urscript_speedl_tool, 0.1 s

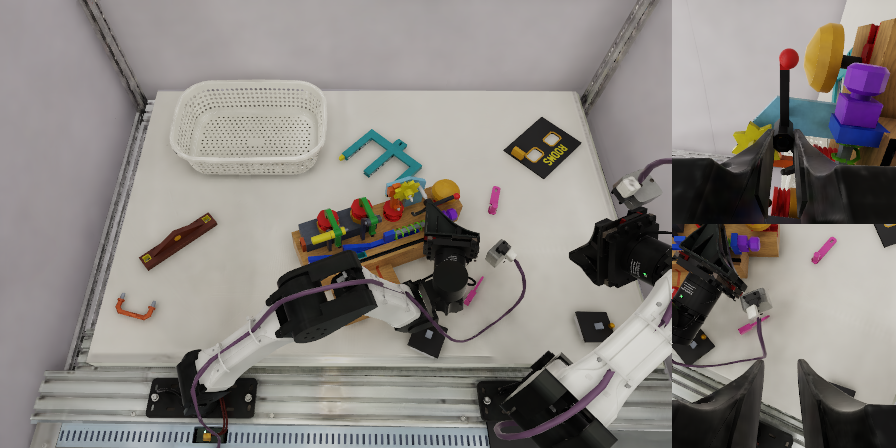R 377 683 351, -34 57 75, 92 4 39, 29. L 186 830 513, 15 -6 99, 12 99 4, 16. Camera 958, -1 86 50, 100 1 0

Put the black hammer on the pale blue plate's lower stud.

speedl(in_tool([0.000, 0.000, 0.000, 0.00, 0.00, 0.00]), a=5) # right
rq_move(172) # right
speedl(in_tool([-0.011, 0.001, 0.022, 0.00, 0.00, 0.00]), a=5) # left
rq_move(255) # left
